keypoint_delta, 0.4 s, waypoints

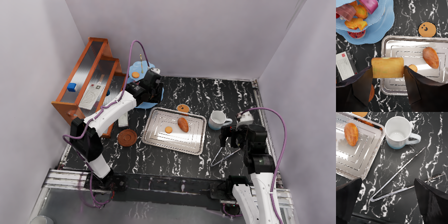R 308 766 392, -12 53 84, 99 0 15, 91. L -63 742 586, 11 70 71, 99 1 -15, 56. Camera 973, 2 83 56, 100 -2 0

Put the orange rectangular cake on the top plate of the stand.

R500500500496500499504500501 L450463598484492514492491503
